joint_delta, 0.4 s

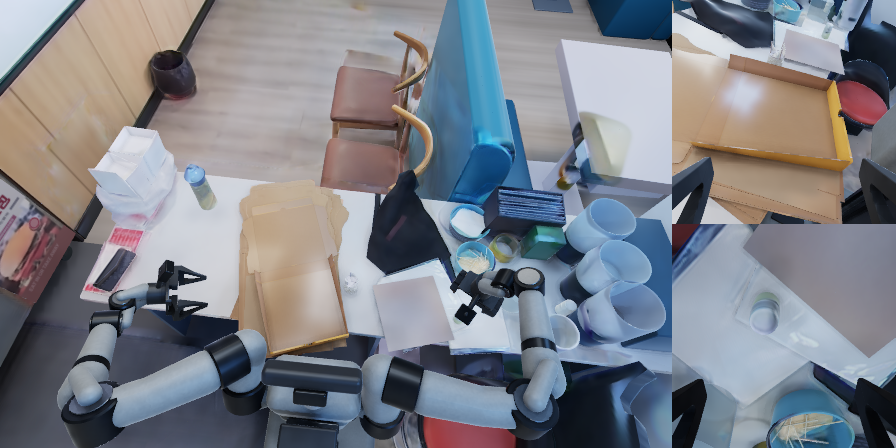R joints -73 96 -66 -98 -20 -63 -61, 294 -415 161, 2 1 -100, 55 83 2, 89. L joints -60 124 -81 -110 77 -23 -89, 226 338 228, 26 -91 -33, -91 -35 24, 89. Camera -101 -42 1186, 51 3 -86, 9 -100 1

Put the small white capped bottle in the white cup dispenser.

R464500444519487503512500 L500500500500500500500501
